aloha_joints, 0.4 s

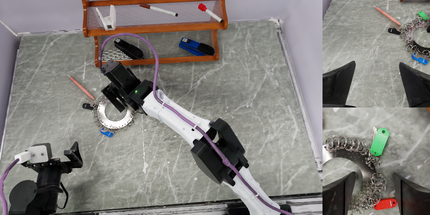R joints 44 147 124 -29 1 1, 445 114 18, 45 41 -79, 67 -74 0, 73. L joints -3 28 2 10 -7 2, 257 309 96, 96 6 -28, 5 -100 -6, 89. Camera 147 -5 748, 31 -1 -95, -7 -100 -1
[-0.044, 0.496, 0.032, 0.174, -0.120, 0.028, 1.00, 0.762, 2.569, 2.161, -0.510, 0.013, 0.018, 0.81]

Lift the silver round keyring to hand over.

[-0.044, 0.496, 0.032, 0.174, -0.120, 0.028, 1.00, 0.764, 2.571, 2.146, -0.530, 0.013, 0.026, 0.00]
